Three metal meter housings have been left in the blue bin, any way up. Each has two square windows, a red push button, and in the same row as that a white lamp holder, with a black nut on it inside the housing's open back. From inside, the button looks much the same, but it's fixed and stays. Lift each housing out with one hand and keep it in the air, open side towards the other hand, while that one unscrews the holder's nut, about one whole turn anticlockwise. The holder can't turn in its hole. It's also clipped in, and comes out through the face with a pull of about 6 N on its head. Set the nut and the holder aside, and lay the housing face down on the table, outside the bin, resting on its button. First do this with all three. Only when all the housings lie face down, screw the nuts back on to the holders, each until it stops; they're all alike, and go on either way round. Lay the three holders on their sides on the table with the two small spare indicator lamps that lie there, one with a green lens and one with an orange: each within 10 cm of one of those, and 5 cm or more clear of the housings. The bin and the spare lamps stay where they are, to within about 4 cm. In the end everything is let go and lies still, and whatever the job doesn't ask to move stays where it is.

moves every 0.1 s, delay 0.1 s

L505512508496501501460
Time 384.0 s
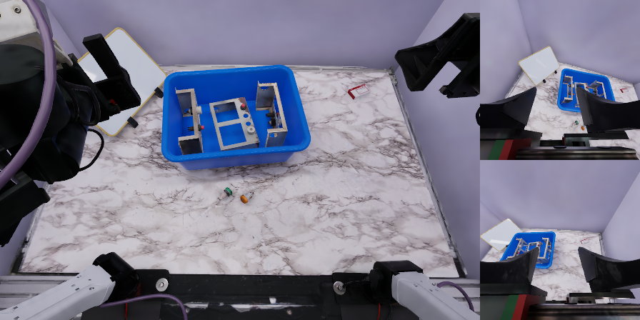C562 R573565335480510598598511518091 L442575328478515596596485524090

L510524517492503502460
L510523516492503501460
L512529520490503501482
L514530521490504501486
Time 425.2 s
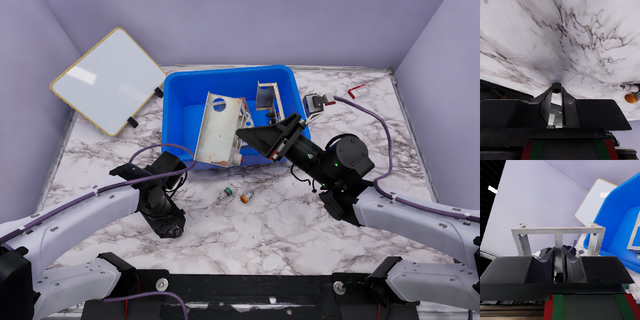C562 R503608327421478557509588546015 L458676290497600500576502565020

L500500501500500500536
L500500501500500500536
L500500501500500500534
hold
hold
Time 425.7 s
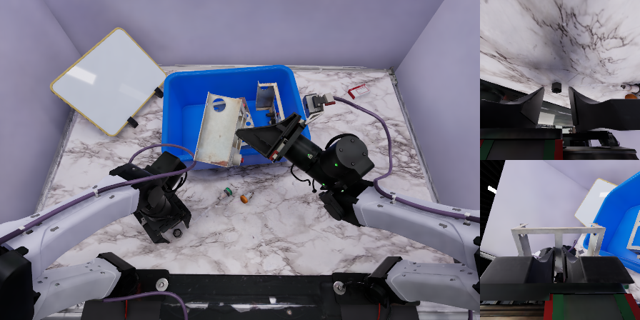C562 R503608327421478557509588546015 L458676290497600500576502565055

hold
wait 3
L500489499
L499479498499500500500
L503461503499499496500
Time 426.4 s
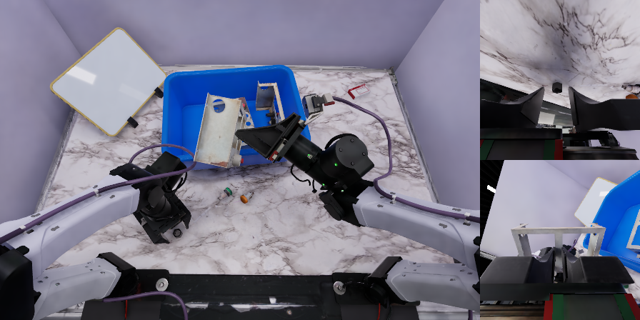C562 R502608327420479557509589546015 L457676288496600498576505565055

L508446511501498491500
L519437517499494479500
L526436516495491469500
L529438515492491463500
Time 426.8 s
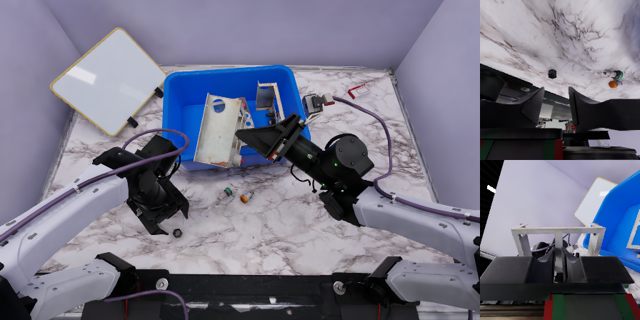C562 R502608327420479557509589546015 L460661295508600499570495571055

L533438515492492460500
L534438517494494459500
L535436519496494458500
L534433520498494457500
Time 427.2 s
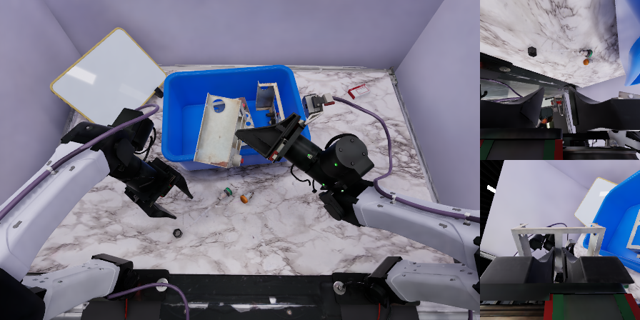C562 R502608327420479557509589546015 L467646300541591494556480580055

L533431522499494456500
L532431524500495457500
L530431525502495458500
L527436524503496462500
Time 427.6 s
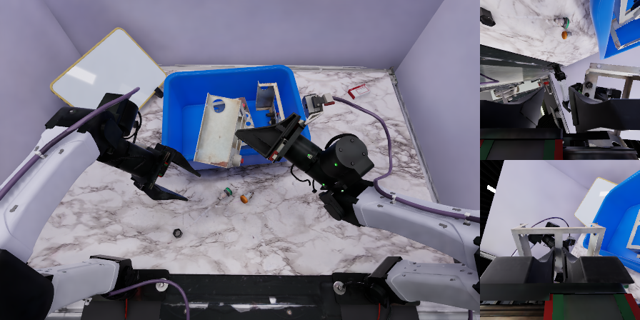C562 R502608327420479557509589546015 L475632306569572495541467585055

L523440523503495465500
L519448521504496471500
L515454519505497475500
L510463515505499481500
